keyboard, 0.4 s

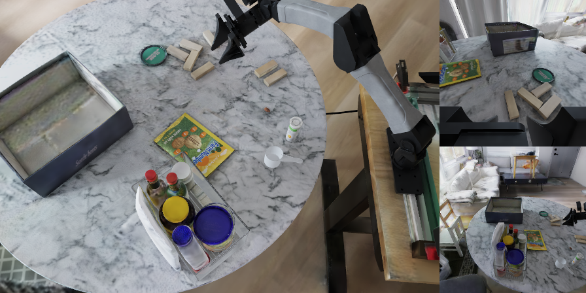R -9 852 757, -83 40 -38, -42 0 91, 57. Camera 905, -1 89 46, 100 1 0

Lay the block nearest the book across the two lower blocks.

> a11 f10 s5 x1
